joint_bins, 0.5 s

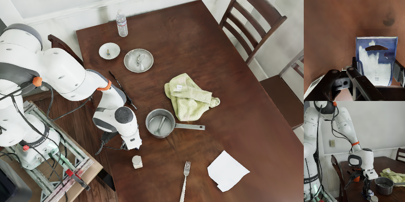R joints -30 20 -16 -146 23 164 4, 281 -342 38, 0 0 -100, 95 32 0, 55. Camera 109 -629 1123, 34 30 -89, 64 -76 0

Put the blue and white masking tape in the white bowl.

147 100 103 121 100 109 149 45
